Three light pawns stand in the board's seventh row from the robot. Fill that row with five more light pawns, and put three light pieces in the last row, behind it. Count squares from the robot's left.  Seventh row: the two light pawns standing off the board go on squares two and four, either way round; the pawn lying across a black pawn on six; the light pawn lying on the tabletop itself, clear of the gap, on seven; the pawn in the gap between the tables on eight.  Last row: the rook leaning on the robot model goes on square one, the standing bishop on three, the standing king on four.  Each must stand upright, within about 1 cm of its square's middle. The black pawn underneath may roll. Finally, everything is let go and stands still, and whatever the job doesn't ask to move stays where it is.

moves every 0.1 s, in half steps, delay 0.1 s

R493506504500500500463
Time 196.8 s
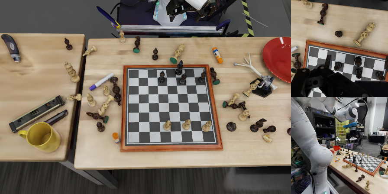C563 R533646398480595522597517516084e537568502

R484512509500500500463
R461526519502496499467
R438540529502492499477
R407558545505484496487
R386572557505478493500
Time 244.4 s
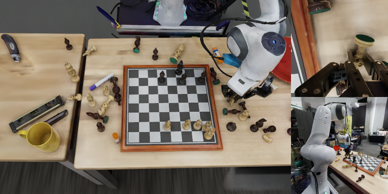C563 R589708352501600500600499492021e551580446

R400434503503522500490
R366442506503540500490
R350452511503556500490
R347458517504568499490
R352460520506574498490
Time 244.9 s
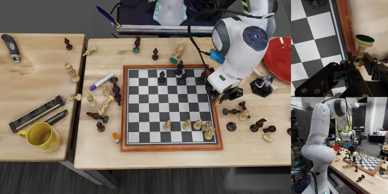C563 R568700348499600498597500474021e546577450

R358462521505576496490
R362462520505576496490
R369464519503574495490
R378466517503572495490
R392472518503560495490
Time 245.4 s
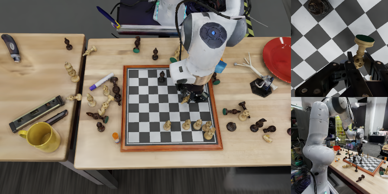C563 R538695347498600499576501435021e539575453

R405476515503550495490
R425486514503536495490
R441496511503524495490
R468502509505516493490
R487510506505510493490
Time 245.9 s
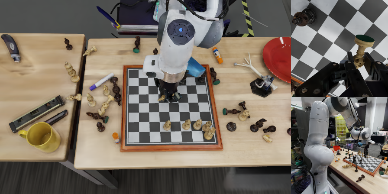C563 R520694347497600498559500420021e536574454

R501508504503506495490
R507504502503504495490
R507498499502504496490
R507494499502504496490
R507494499500504494490
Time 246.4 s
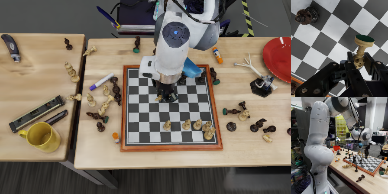C563 R517696348498600500557501418021e535575453

R507494499500504494490
R506494500
R503496500
R501496504
R500498503
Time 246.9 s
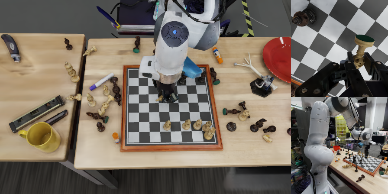C563 R518695348500600499556500417021e535575453

hold
hold
hold
hold
hold
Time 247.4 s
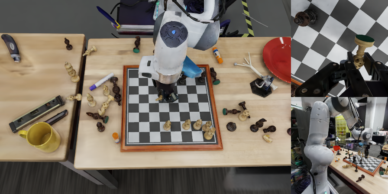C563 R518695348500600500556500417021e535575453

R501506502
R501514502
R501526502498498504490
R500534503498498507490
R498536501496496508490
R497532500495498510490
R494528500494498508490
R492524499495498507490
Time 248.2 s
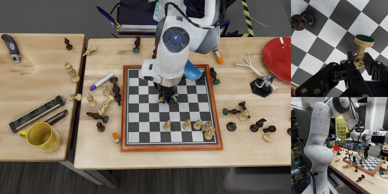C563 R519700348499600501557501418021e536576451

R490524501495500507490
R492520499495500507490
R493518501495500507490
R493518501495500507490
R493514501495500507490
